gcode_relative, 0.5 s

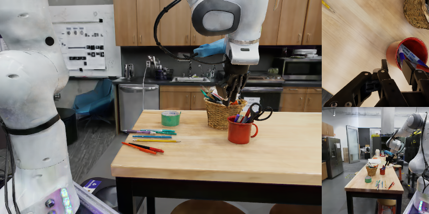R 474 -263 168, 32 23 -92, 92 -29 25, 26. Camera -199 -513 337, 76 60 -27, 62 -79 -1

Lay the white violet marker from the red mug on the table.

G91 G1 X11.9 Y-10.4 Z4.2 A-0.6 B0.0 C-1.7 S25.6
